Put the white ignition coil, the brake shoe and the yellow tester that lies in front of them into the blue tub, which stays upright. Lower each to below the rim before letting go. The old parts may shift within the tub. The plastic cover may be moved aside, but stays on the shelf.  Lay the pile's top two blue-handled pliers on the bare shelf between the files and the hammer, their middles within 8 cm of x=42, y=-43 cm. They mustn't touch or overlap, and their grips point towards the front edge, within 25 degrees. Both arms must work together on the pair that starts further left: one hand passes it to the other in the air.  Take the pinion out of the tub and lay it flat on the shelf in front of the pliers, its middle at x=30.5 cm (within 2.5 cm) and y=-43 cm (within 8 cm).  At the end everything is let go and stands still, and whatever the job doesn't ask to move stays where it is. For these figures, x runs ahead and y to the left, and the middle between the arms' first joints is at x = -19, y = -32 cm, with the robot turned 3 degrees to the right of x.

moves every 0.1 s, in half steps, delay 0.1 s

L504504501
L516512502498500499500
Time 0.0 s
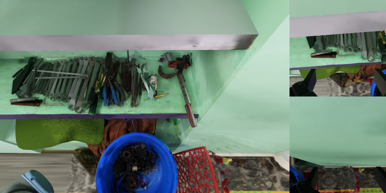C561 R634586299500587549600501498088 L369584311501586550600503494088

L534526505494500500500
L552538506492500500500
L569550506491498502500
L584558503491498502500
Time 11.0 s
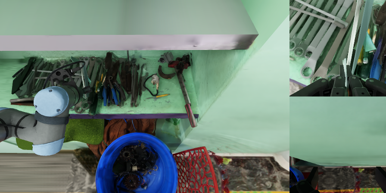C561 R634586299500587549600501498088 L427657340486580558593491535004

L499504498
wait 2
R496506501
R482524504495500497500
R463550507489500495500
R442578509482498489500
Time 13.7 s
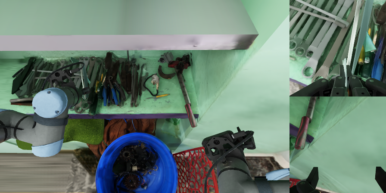C561 R574644289535560571576437516088 L426657339486580558593491535004

R498502499499504502500
R488502499495516511500
R469504500492536523500
R447510507489554534500
R423520517487570542500
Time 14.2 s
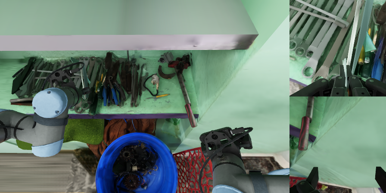C561 R571645289539566564583444507088 L426657339486580558593491535004

R402532534485580550500
R383544560485590556500
R371560590487596559500
R368574623487600559500
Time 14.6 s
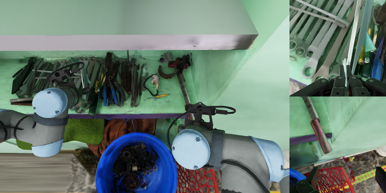C561 R553651296541584536589471465088 L426657339486580558593491535004

R375586651487598557500
R393592672490594553500
R415594680491586549500
R442590675493576544500
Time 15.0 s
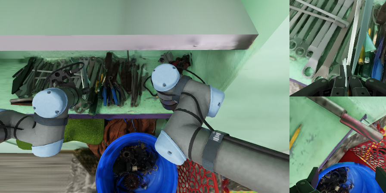C561 R531666323522597509559494419088 L426657339486580558593491535004

R465580656492564537500
R484562624495548528500
R494540579498530516500
R497516534500512506500
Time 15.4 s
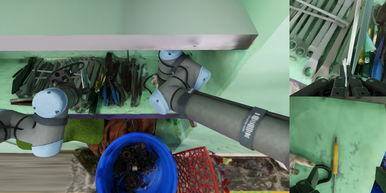C561 R525680350502600500525500403088 L426657339486580558593491535004

R500504508
hold
hold
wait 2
R499504502499500502483
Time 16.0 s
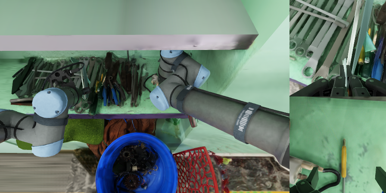C561 R525681352500600500522500402088 L426657339486580558593491535004

R499508502500500500483
R499512502498500499467
R500514500498500499482
R498514499500502500467
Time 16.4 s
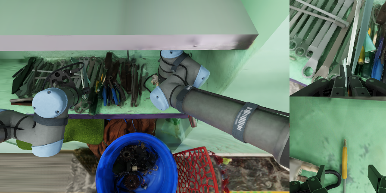C561 R525682352500600500522500402061 L426657339486580558593491535004

R499516502500502500483
R500522500500502500479
R500526500500500500494
R500526500500500500494
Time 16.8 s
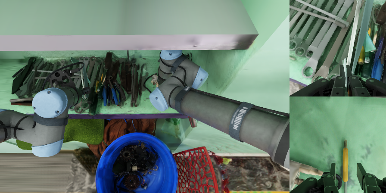C561 R524685353500600500521500402033 L426657339486580558593491535004

R502524501
R500514500500500500470
R500506500500500500470
R500502500500500500473
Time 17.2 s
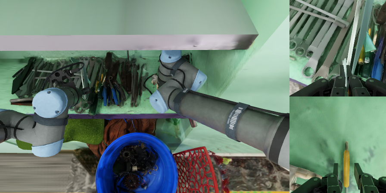C561 R524689353500600500521500402019 L426657339486580558593491535004

R500500500500500500490
R500500500500500500492
R500500500500500500492
R500500500500500500492
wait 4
R500492500
R500482500
R499472498
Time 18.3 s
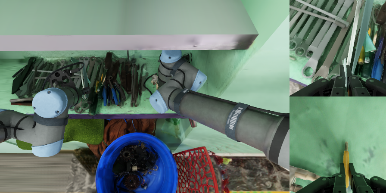C561 R525689353500600500521500402009 L426657339486580558593491535004

R494468498
R493468496
R491468496
R489468493
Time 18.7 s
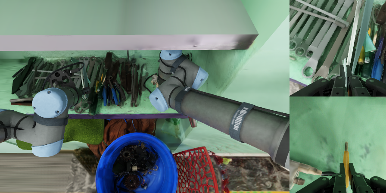C561 R524684352500600500521500402009 L426657339486580558593491535004

R487468494
R489472495
R491476496
R495484497
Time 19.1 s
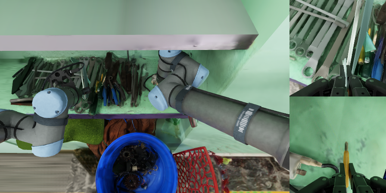C561 R523680351500600500521500402009 L426657339486580558593491535004

R496490499
R498494501
R498496501
R498496501
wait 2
R493502471499492496492
R483516400499472489492
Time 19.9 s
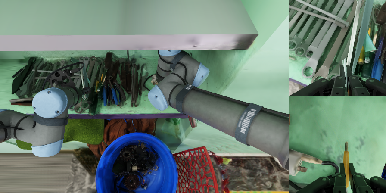C561 R522678350500600500521500402009 L426657339486580558593491535004

R482532317497446479492
R496540271496430474492
R517536287497432472492
R523526349499452481492
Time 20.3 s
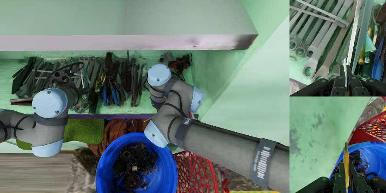C561 R520683319513599500551493414009 L426657339486580558593491535004

R514512429500476492492
R505504483501494498492
hold
hold
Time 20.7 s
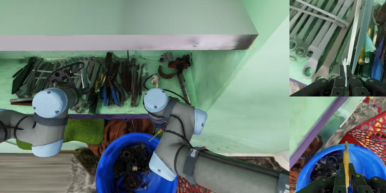C561 R522685305518598502563490423009 L426657339486580558593491535004

hold
hold
R494510498498502499492
R475530493498506501492
R447560482497514503492
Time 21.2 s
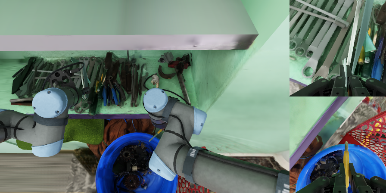C561 R522686305519598502562490423009 L426657339486580558593491535004

R419594468497522503492
R400624455495528503492
R387654441493532502492
R385678424493536502492
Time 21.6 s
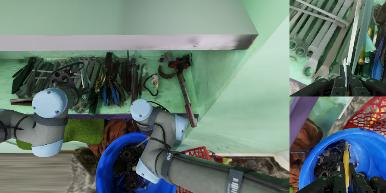C561 R507704299517599497551489415009 L426657339486580558593491535004

R392700407491540502492
R404714392490542499492
R421724382490542497492
R442724373491542496492
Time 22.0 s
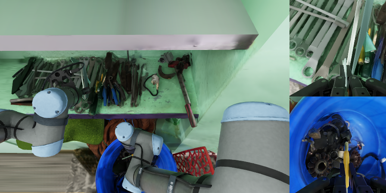C561 R488740283514598488529484406009 L426657339486580558593491535004

R466722371489542493492
R486708372489540493492
R506692382490536491492
R520664394492530492492
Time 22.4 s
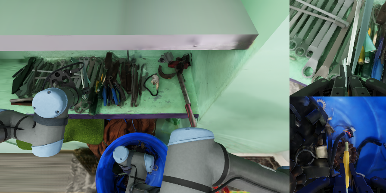C561 R482779260513597478503478403009 L426657339486580558593491535004

R525636413494526492492
R526600434496520493492
R519564459497512495492
R509528482
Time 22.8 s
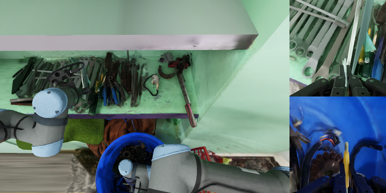C561 R486802245514595473487474404009 L426657339486580558593491535004

R503508495
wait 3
R501508498
R501518498
R500526500
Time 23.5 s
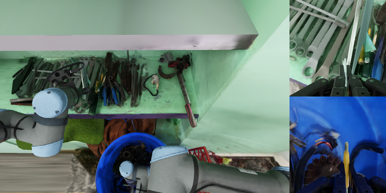C561 R486805243514595472486474404009 L426657339486580558593491535004

R500526500
R500516500
R500514500
R500514500
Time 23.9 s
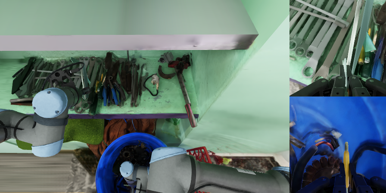C561 R486809243514595472486474404009 L426657339486580558593491535004

R500512500500500500540
R500506500500500500540
R500500500500500500539
R500500500500500500526
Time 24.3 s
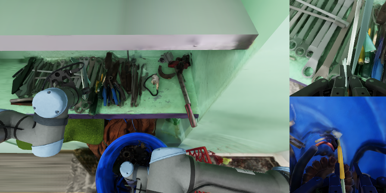C561 R486810243514595472486474404029 L426657339486580558593491535004

R500500500500500500513
hold
hold
hold
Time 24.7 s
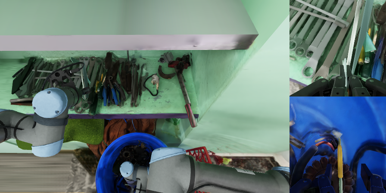C561 R486810243514595472486474404049 L426657339486580558593491535004

hold
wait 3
R500492500
R500484500
R500476500
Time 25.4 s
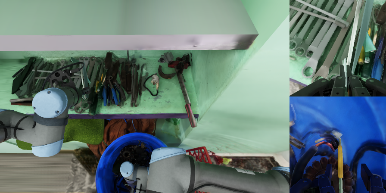C561 R487810243515595472486474404049 L426657339486580558593491535004

R498474501
R498472501
R498472501
R498476501
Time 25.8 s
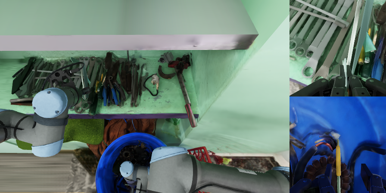C561 R487806243515595472486474404049 L426657339486580558593491535004

R498480501
R498488501
R498492499
hold
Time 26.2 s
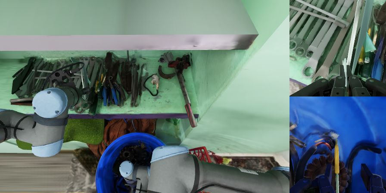C561 R487803243515595472486474404049 L426657339486580558593491535004

hold
R496496501
R496496501
hold
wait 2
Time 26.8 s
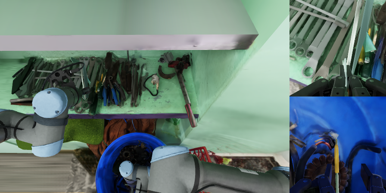C561 R486802243514595472486474404049 L426657339486580558593491535004

hold
R499496504
R493484513501494502500
R487466526502488507500
R481444541504480509500
R477426554505474512500
R472408565507468512500
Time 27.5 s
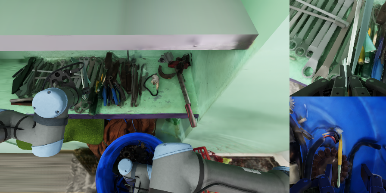C561 R484795248513596475495475403049 L426657339486580558593491535004

R474394574509462515500
R478380583510458515500
R484368591511454513500
R493358597513452514500
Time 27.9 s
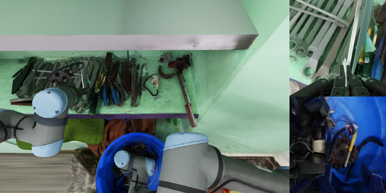C561 R479776262509598483521481404049 L426657339486580558593491535004

R501350599513450512500
R513346601516448510500
R522342599516446508500
R534342598517446507500
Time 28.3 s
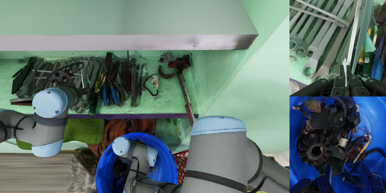C561 R479748279506600494551492414049 L426657339486580558593491535004

R542344594515446504500
R551350590516448500500
R557356581517450498500
R563366575517454498500
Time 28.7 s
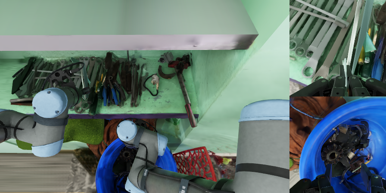C561 R487720296503600506577501436049 L426657339486580558593491535004

R566376565516458496500
R566390557514462495500
R561402549514466493500
R555418541512470495500
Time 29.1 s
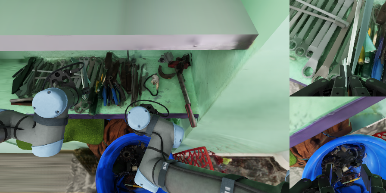C561 R498698308503599516591504459049 L426657339486580558593491535003

R548434531510476494500
R538452522505482495500
R524472512503490497500
R511490507
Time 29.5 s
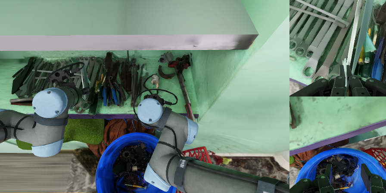C561 R506686313503597522596504472049 L426657339486580558593491535003

R506500502
hold
hold
hold
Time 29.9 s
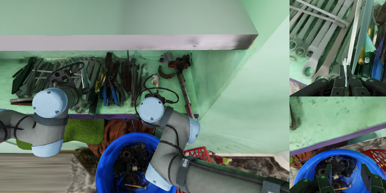C561 R507686313503597522596503473049 L426657339486580558593491535003

hold
R498498516
R491492558498496499500
R488482617497492497500
R497478669495488497500
R513472702493486496500
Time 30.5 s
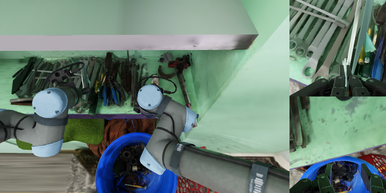C561 R505683327503598521597502476049 L426657339486580558593491535003

R535474712492484498500
R549476699494486498500
R556482664496488499500
R542490606498492499500
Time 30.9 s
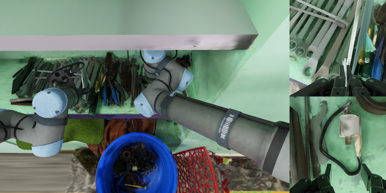C561 R511678363502598518599500485049 L426657339486580558593491535003

R523498547
R506504510
hold
hold
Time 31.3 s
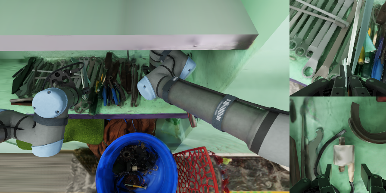C561 R516677373502598518599500488049 L426657339486580558593491535003

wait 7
R499508504500502500507
R499516510500502500507
R498524514500502500506
R500524516
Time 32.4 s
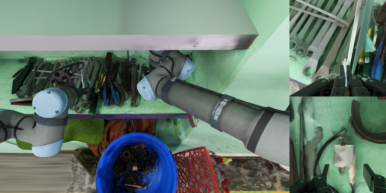C561 R516679373502598517599500487056 L426657339486580558593491535003

R502526517500500500507
R502524517500500500507
R502524517500500500506
R500526515
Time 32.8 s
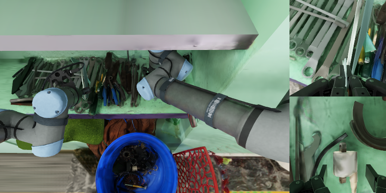C561 R516684376503599517599499487063 L426657339486580558593491535003

R503524513
R501520513
R502508509502500501460
R498502506502500501460
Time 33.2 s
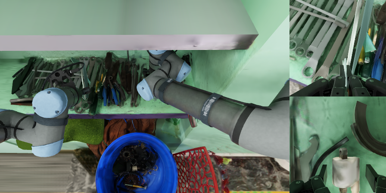C561 R516688378503599517599499487061 L426657339486580558593491535003

R501498502500500500460
R499494504500500500460
R499494502500500500460
R501498502502500501460
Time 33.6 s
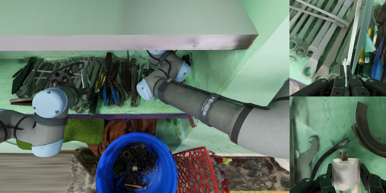C561 R516689378503599517599499487045 L426657339486580558593491535003

hold
hold
R499494502
R499496502
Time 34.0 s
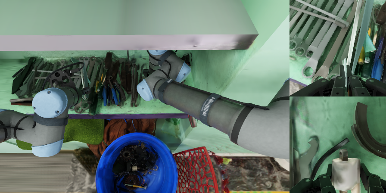C561 R516689378503598517599499487045 L426657339486580558593491535003

R498488499
R499482496
R500474494
R498474493
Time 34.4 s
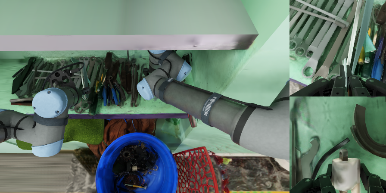C561 R516686378503598518599500487045 L426657339486580558593491535003

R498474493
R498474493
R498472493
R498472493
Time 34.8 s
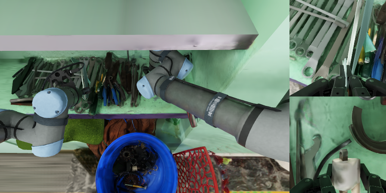C561 R516682377503598517599500487043 L426657339486580558593491535003

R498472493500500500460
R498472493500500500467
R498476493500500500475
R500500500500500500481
